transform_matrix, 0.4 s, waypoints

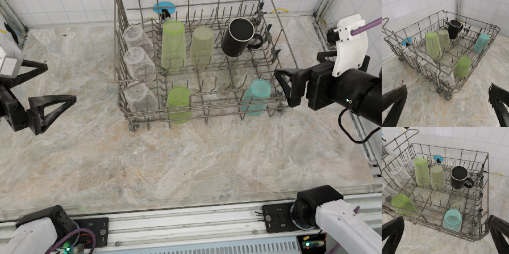R 239 -235 325, 83 31 -46, 34 -94 -2, 96. L 231 218 326, 58 -70 -42, -77 -64 0, 95. Camera -48 -4 686, 44 -4 -90, -8 -100 0
right matrix: 0.438 0.343 0.831 0.239 0.145 -0.939 0.311 -0.235 0.887 -0.016 -0.461 0.325; gripper: 0.096
left matrix: 0.271 -0.771 0.576 0.231 -0.322 -0.637 -0.701 0.218 0.907 0.005 -0.421 0.326; gripper: 0.095

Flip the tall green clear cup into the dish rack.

done
